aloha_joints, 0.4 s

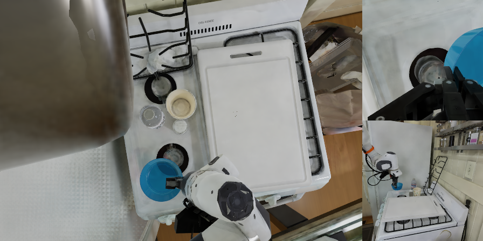R joints -12 -1 48 -146 27 157 37, 411 306 131, 11 27 -96, 41 86 29, 4. Camera 507 261 1095, 6 -2 -100, -38 -92 -1
[-0.213, -0.020, 0.842, -2.541, 0.464, 2.742, 0.647, 0.05]

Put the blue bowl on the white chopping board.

[-0.215, -0.042, 0.846, -2.542, 0.466, 2.728, 0.655, 0.00]
